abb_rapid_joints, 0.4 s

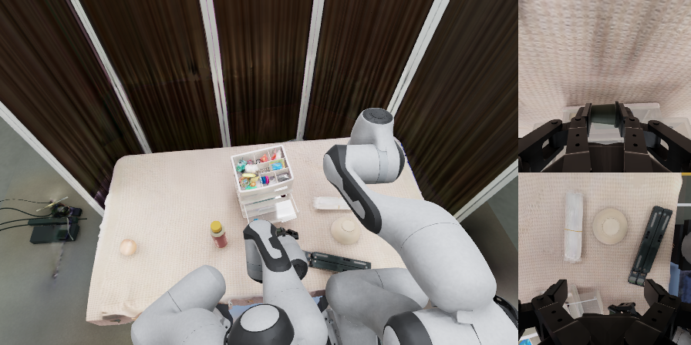R joints -1 -41 -1 -153 0 111 45, 328 -256 322, 0 2 -100, -100 2 0, 85. L joints 38 -47 -109 -165 8 188 41, 301 -34 71, 68 8 -73, -9 100 2, 28. Camera -166 43 1182, 56 -2 -83, -7 -100 -3
T_ROB_R: MoveAbsJ [-0.7,-41.3,-0.5,-152.8,0.4,111.3,44.5], vmax, fine, tool0;
T_ROB_R: g_MoveTo 85.0;
T_ROB_L: MoveAbsJ [37.7,-47.0,-109.0,-164.9,8.2,187.5,41.4], vmax, fine, tool0;
T_ROB_L: g_MoveTo 28.4;

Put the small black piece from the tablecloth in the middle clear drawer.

T_ROB_L: MoveAbsJ [0.5,-22.8,-56.9,-163.2,4.5,159.4,65.1], vmax, fine, tool0;
T_ROB_L: g_MoveTo 0.4;
